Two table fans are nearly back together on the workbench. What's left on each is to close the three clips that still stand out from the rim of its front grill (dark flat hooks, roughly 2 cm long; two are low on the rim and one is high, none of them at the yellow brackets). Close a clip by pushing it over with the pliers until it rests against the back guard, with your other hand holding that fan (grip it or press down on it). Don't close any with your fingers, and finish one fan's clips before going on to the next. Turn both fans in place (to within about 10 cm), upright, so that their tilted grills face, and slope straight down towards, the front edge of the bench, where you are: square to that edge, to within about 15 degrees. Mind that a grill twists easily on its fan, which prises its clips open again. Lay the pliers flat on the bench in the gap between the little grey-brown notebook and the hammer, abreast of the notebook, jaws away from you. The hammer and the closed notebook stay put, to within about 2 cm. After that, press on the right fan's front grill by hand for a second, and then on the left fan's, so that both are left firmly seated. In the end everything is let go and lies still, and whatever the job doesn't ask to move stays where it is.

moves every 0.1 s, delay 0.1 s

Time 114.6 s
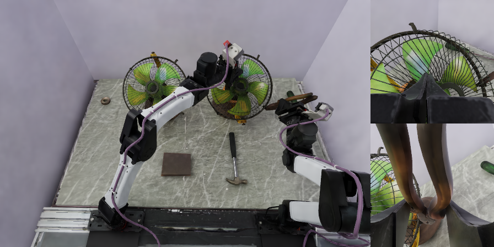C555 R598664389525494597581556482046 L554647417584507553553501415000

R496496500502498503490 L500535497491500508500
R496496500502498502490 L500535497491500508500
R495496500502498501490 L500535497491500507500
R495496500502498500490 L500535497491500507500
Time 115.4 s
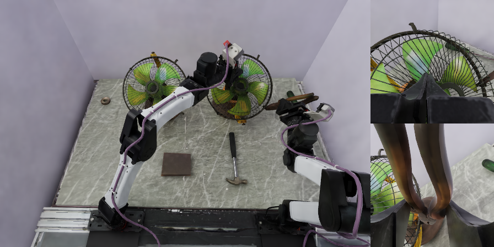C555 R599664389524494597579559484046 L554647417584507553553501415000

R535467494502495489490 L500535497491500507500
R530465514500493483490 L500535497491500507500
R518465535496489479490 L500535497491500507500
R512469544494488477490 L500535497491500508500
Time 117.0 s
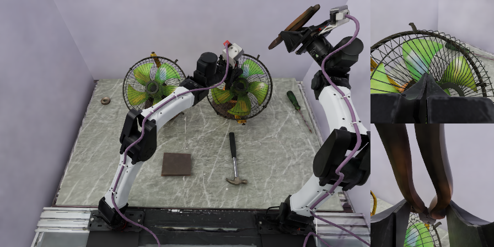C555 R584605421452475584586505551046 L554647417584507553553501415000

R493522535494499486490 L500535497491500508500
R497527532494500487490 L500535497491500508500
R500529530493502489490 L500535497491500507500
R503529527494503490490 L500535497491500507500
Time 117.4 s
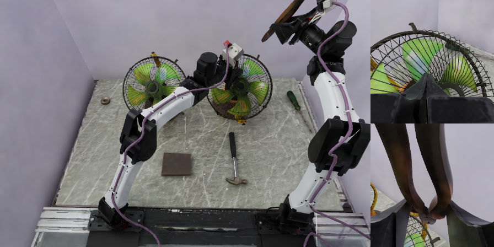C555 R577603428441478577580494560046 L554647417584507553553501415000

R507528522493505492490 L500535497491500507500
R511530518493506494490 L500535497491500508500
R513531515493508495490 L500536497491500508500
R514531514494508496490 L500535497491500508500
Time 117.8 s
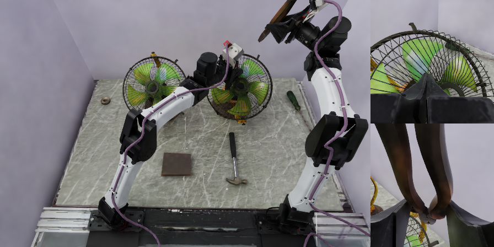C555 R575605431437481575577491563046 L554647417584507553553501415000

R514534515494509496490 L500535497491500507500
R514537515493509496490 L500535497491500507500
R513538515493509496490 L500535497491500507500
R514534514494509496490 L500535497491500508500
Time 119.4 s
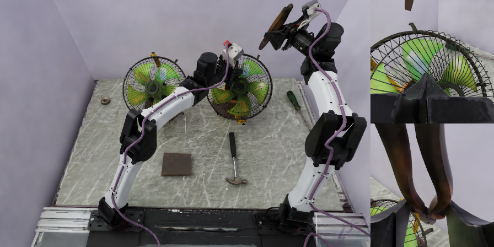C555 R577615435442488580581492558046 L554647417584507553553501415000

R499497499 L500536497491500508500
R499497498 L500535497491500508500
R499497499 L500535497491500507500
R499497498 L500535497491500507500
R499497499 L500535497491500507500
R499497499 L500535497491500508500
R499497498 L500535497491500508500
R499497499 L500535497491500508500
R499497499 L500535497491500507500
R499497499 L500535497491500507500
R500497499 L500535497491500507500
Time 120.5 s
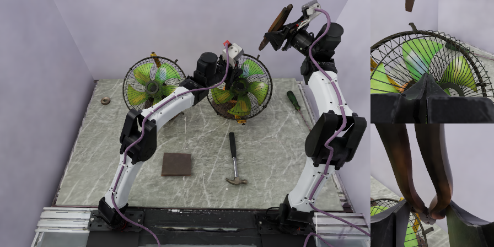C555 R577616435441489580581492558046 L554647417584507553553501415000

R500497499 L500535497491500508500
R500498500 L500536497491500508500
L500535497491500508500
L500535497491500507500
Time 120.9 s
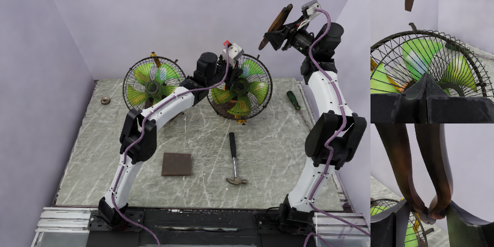C555 R577615435441488580581492559046 L554647417584507553553501415000

R502501498499500501490 L500535497491500507500
R503503497497499501490 L500535497491500507500
R504511501495499501490 L500535497491500508500
R504519505494499501490 L500535497491500508500
R503524509493499501490 L500535497491500508500
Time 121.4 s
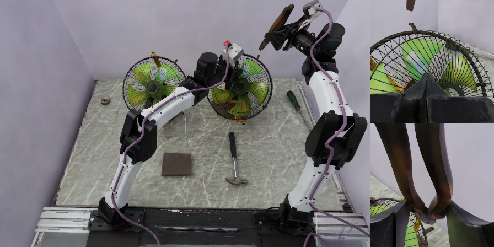C555 R578615434440488579580493559046 L554647417584507553553501415000

R501529511492499502490 L500535497491500507500
R500531512492499502490 L500535497491500507500
R501528510493500501490 L500535497491500507500
R500520507495500501490 L500535497491500508500
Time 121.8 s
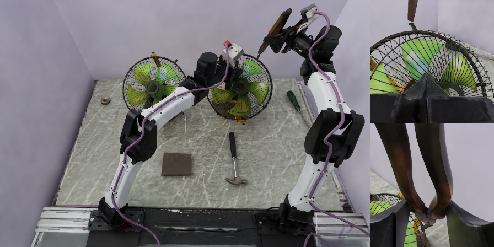C555 R579622437440491580580497560046 L554647417584507553553501415000

R500517505495500500490 L499536497491500508500
R500517506495500500490 L500535497491500508500
R500518506495500500490 L500535497491500507500
R499520507495500500490 L500535497491500507500
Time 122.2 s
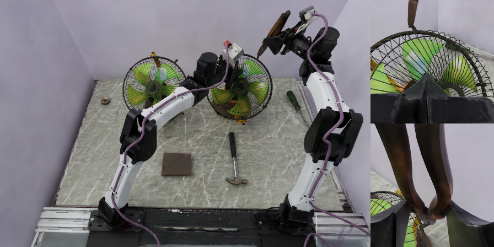C555 R579624438440493580580498560046 L554647417584507553553501415000

R499520507495500500490 L500535497491500507500
R499518506496500500490 L500535497491500508500
R497513503496499500490 L500535497491500508500
R495509500496498501490 L500535497491500508500
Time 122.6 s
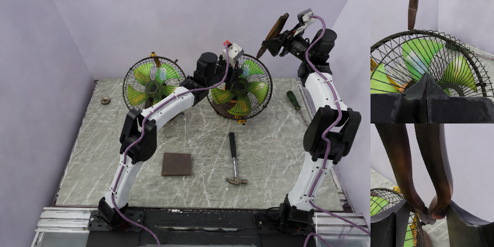C555 R579628440440494580580500560046 L554647417584507553553501415000

R495507499497498501490 L500535497491500507500
R495507499497498501490 L500535497492500507500
R495507499497498500490 L500535497491500507500
R496507499497498500490 L500535497491500508500
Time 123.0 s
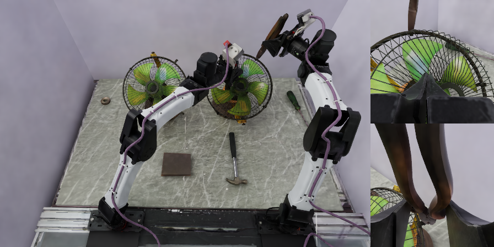C555 R579628440440494580580501560046 L554647417584507553553501415000

R496507499497499500490 L500536497491500508500
R496506499 L500535497491500508500
R497506500 L500535497491500507500
R498506500 L500535497491500508500
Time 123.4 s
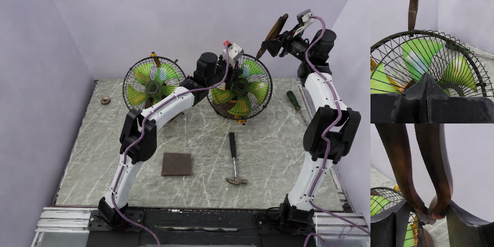C555 R579628440439495579579501561046 L554647417584507553553501415000

R499505500 L500535497491500508500
R500503500 L500535497491500508500
R500502500 L500535497491500507500
L500535497491500507500
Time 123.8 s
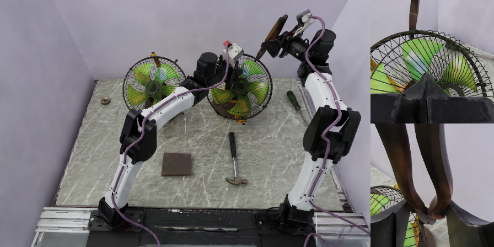C555 R579629440439496579579502561046 L554647417584507553553501415000

L500535497491500508500
L500535497491500508500
R504494504 L500535497491500508500
R508486508 L500535497491500507500
R506471508 L500527496492500507500
R502457505502500500490 L500520495493500506500
R500453500 L500516494494500506500
R496461496503501500490 L499501492495500504500
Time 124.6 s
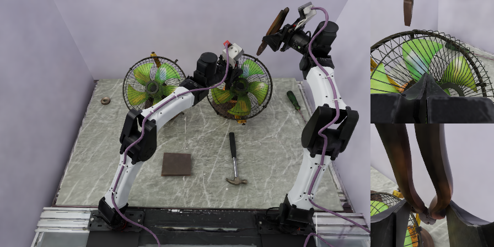C555 R579623442439497579579503561046 L554647417584507553553501415000

R493474495 L498486491497499503500
R492488496 L497472490499499501500
R489487495500502501490 L483466491498496501500
R484477492503503501490 L470458492499493500500
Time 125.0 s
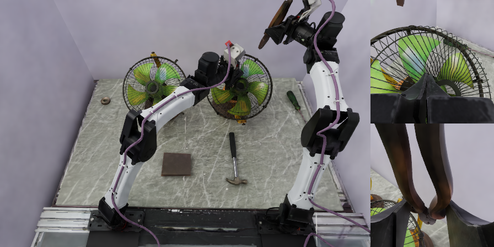C555 R578617442439497579579503561046 L555648415584512553553500415000

R482469490505503500490 L460453493500491500500
R481464488506504500490 L450450495501489499500
R481458485508505500490 L444446498503487497500
R481451482510505500490 L441444499504486496500
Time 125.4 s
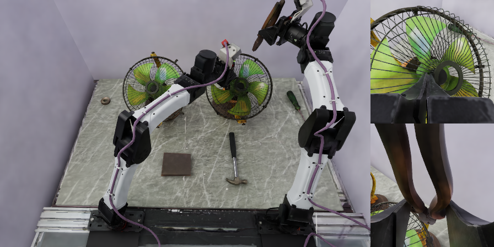C555 R572619442439499579579506561046 L546649413579524557559497420000

R487448481511505500490 L456444499506490495500
R485444478513505499490 L459445498507491495500
R483442477513505499490 L458449497506491495500
R480442477513506500490 L451453496505489496500
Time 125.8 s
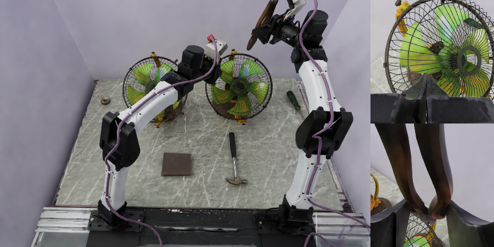C555 R567616442441499580580506559046 L532646413571529564568497427000

R484447479513505500490 L459451498506491495500
R481449480513505500490 L457448498507490495500
R480451480514505500490 L457450497507490495500
R477453481514506500490 L451455495506489496500
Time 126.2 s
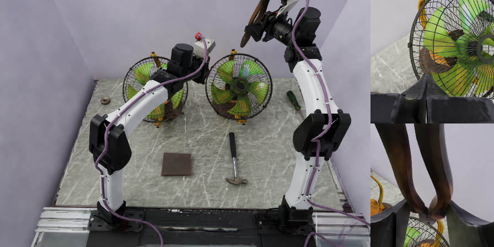C555 R559612440442497581581505558046 L520645413563534570575496434000

R482455482513506500490 L460455497507491495500
R480458482513506501490 L459455498508491495500
R480461483513506501490 L458456497508490495500
R477463484513507502490 L452461496507489496500
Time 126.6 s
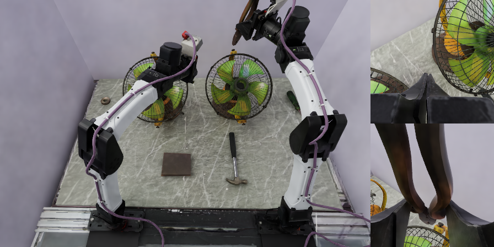C555 R550609438443495582582503557046 L508644413555538574581496442000

R483463485514506501490 L461459497508491496500
R480462485515505502490 L460457498508491496500
R479460484516505502490 L459459497508491496500
R476458484517506503490 L453463496507489497500
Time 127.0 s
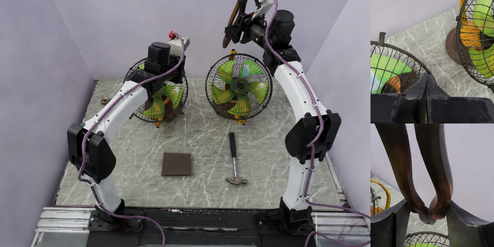C555 R540612438444496583583502556046 L496644412547541578586497450000

R483457485516506503490 L461463497508491497500
R480458484516504503490 L461462497508491497500
R479460485516504504490 L461463497508491497500
R475464487516504504490 L454467496507489498500
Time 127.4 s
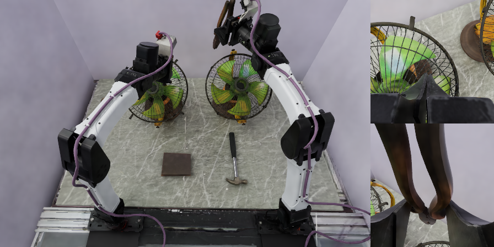C555 R530612436445493583583500555046 L484644412538545581591498458000

R483467489514505504490 L462466498508491498500
R477472489513503504490 L466470499509492498500
R473477491512502504490 L469475501509493498500
R471482493511502503490 L468480502508493498500
